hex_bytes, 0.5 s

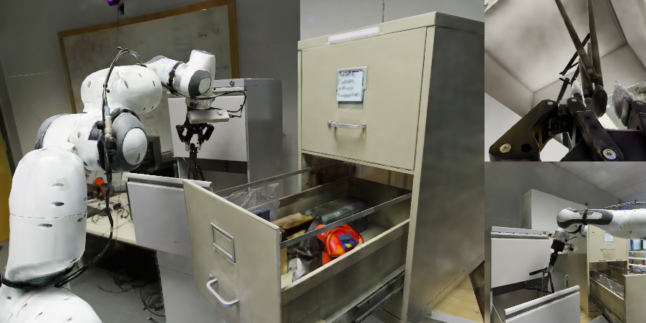R -193 200 1081, -23 93 29, -87 -6 -50, 31. Camera 642, -1 24 97, 100 5 0

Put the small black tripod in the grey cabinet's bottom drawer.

78887EBB18609BF7A9FF0
